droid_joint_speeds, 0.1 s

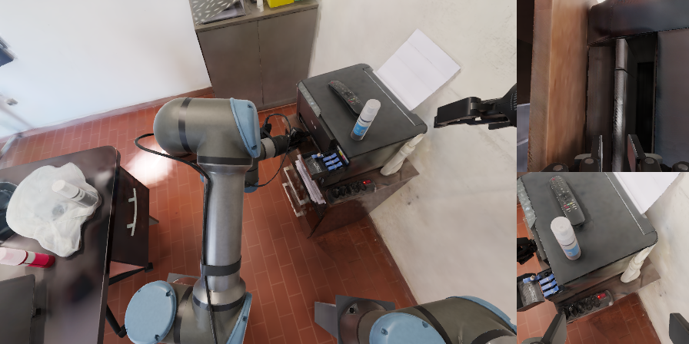R joints -73 -54 -111 -77 83 14, 379 -320 433, 49 0 -87, 1 -100 1, 87. L joints -90 -147 -111 50 38 -68, 635 -80 44, 57 -77 -27, 16 -22 96, 25. Camera 70 2 766, 47 11 -88, 12 -99 -6

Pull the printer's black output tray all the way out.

[0.00, 0.00, 0.00, 0.00, 0.00, 0.00, 0.00, -0.06, -0.01, 0.08, -0.03, 0.06, -0.05, 0.70]
